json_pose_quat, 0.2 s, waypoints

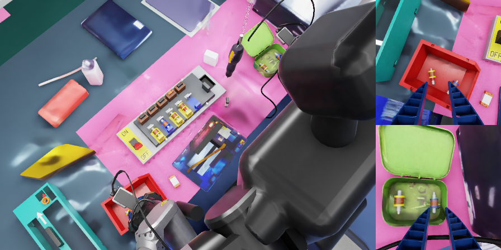R 250 -429 74, 46 -32 -83, -10 -95 30, 27. L 242 340 128, 50 15 -85, 28 -96 0, 35. Camera 62 298 1150, 23 -24 -94, -73 -69 0
{"right": {"position": [0.250, -0.429, 0.074], "rotation": [0.163, 0.956, -0.012, 0.244], "gripper": 0.027}, "left": {"position": [0.242, 0.340, 0.128], "rotation": [0.039, -0.953, -0.134, -0.270], "gripper": 0.035}}

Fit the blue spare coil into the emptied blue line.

{"right": {"position": [0.255, -0.431, 0.056], "rotation": [0.162, 0.956, -0.012, 0.243]}, "left": {"gripper": 0.036}}
